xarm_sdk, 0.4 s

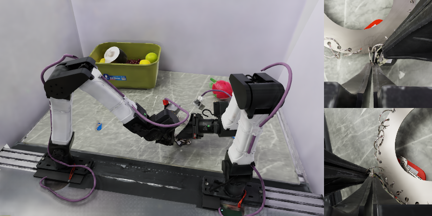R 197 -103 48, 16 94 -30, 68 -33 -66, 1. L 176 -75 40, 73 -34 -59, -32 -94 15, 3. Camera -452 -143 705, 77 14 -62, 17 -98 0
right.set_servo_cartesian([196.5, -102.6, 47.9, -114.8, -43.6, 7.7])
right.set_gripper_position(12)
left.set_servo_cartesian([176.2, -74.8, 40.1, 165.7, -52.5, -7.2])
left.set_gripper_position(26)

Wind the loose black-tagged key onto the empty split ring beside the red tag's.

right.set_servo_cartesian([197.5, -103.5, 44.1, -116.0, -42.7, 7.8])
right.set_gripper_position(0)
left.set_servo_cartesian([174.2, -74.9, 46.4, 164.9, -52.3, -7.3])
left.set_gripper_position(0)
